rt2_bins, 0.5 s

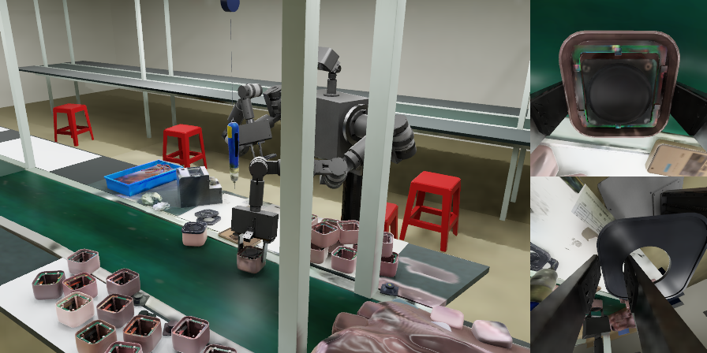R 257 -177 217, -3 34 -94, -90 40 18, 24. L 586 283 49, 15 8 -99, 48 -88 0, 83. Camera 1340 1479 853, -53 -78 -34, -83 56 0

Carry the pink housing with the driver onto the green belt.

0 121 150 123 122 129 124 237 128 128 124 128 128 128 48
